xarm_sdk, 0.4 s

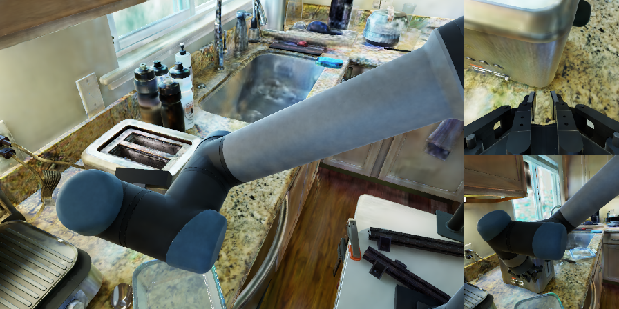R 582 78 118, 16 -51 -85, -95 -32 2, 20. Camera 279 372 628, 34 -70 -63, -90 -44 0
arm.set_servo_cartesian([582.4, 77.9, 118.3, 178.9, -32.3, -70.8])
arm.set_gripper_position(197)

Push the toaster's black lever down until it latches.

arm.set_servo_cartesian([518.3, 72.6, 168.5, 180.0, -29.7, -57.2])
arm.set_gripper_position(99)
